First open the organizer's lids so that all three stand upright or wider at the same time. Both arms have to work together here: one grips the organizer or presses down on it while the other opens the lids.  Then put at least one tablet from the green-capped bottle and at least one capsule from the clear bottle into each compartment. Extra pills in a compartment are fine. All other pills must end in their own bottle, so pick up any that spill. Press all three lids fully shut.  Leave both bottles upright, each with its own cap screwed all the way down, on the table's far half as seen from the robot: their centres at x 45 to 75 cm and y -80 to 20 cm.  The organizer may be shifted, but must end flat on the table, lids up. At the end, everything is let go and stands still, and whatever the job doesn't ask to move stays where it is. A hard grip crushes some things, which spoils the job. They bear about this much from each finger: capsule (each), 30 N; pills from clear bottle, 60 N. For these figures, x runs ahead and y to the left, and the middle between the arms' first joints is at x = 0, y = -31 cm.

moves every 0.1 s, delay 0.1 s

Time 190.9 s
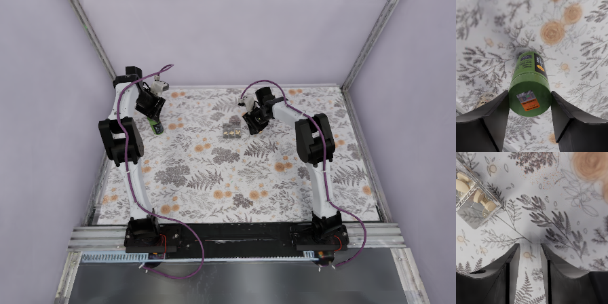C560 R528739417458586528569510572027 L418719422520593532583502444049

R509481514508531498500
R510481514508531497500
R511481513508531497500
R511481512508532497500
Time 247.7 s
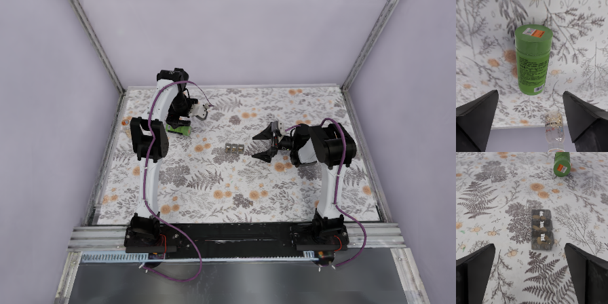C560 R525723387400502507507501600086 L446721418509600504478506403080

L493525498496501506500
L493524498496501506500
L493522498496501506500
L494520498496501505500
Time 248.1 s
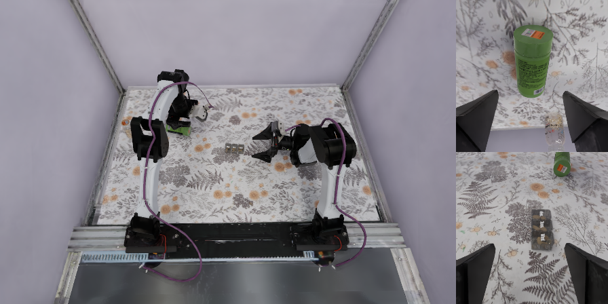C560 R525723387400502507507501600086 L445723419508600503478505402080

L496515498497501504500
L498508498
hold
L502497501
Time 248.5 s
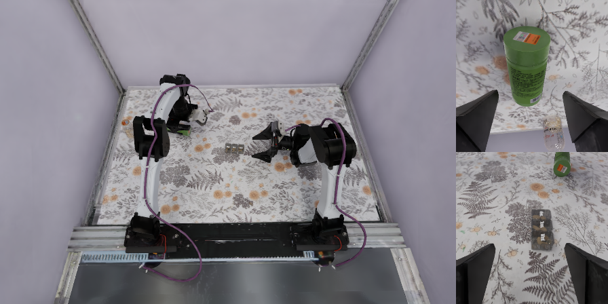C560 R525723387400502507507501600086 L444728418503600500478500402080

L502495501
L503496500
L502495500
L502496500
L501496500
L501496501
L501496501
L501496501
L501496502
L502505502
L503512502501501499500
L503517502
L503520500
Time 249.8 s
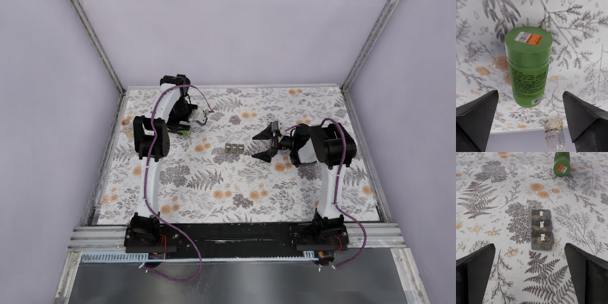C560 R525723387400502507507501600086 L443729418503600500478501403080

L503518500
L503517500
L503516499
L503513500
